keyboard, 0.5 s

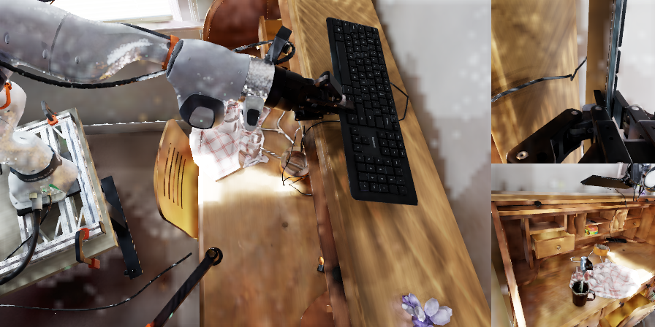R 195 508 381, 95 31 -8, 31 -95 -4, 15. Camera 1015, -1 89 45, 100 1 0

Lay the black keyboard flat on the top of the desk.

> f35 s1 x14
